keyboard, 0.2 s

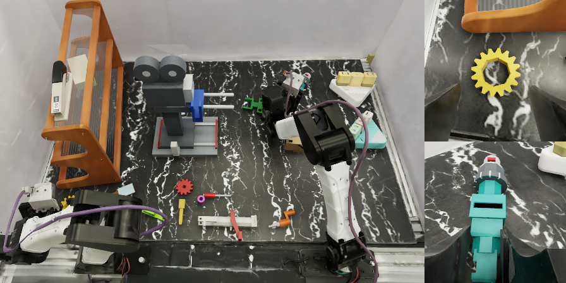R 251 891 725, 57 18 80, 82 1 -58, 34. L -454 866 303, -12 50 86, 99 2 13, 82. Camera 921, -3 85 52, 100 4 0

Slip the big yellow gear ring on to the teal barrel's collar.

R> x34 L> f8 w6 x1
